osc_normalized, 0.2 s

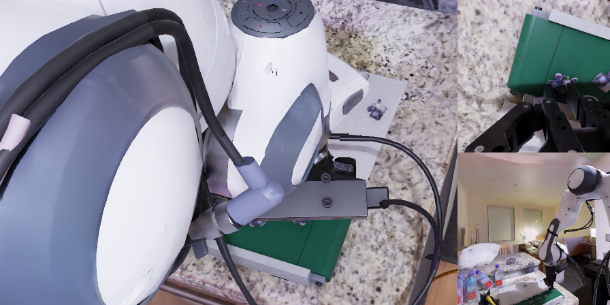R 423 -120 56, -1 1 -100, -2 100 1, 21. Camera 9 -204 863, 51 19 -84, 10 -98 -16

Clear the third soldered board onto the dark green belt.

[-0.019, 0.000, -0.024, 0.005, 0.005, 0.014, 1.00]
